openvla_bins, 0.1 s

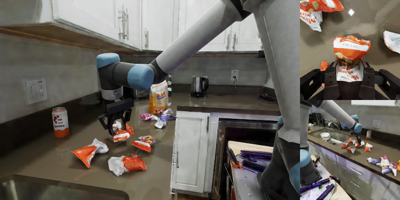R -134 121 663, 2 88 47, -83 27 -49, 41. Camera 321, 1 -98 -21

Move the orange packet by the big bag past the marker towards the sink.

128 128 129 128 128 128 6
